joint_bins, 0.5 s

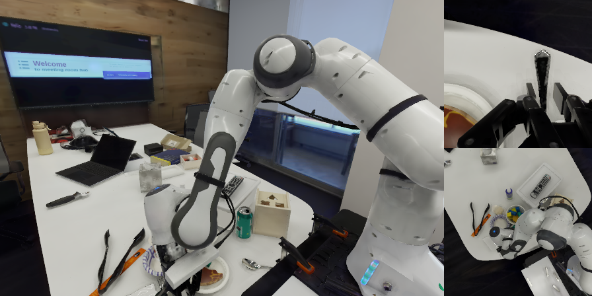R joints 16 55 24 -117 -21 150 49, 325 356 30, -33 -2 -95, -5 100 -1, 28. Camera -34 567 641, 71 -63 -33, -66 -75 3

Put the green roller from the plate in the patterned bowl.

151 104 93 94 126 183 191 160
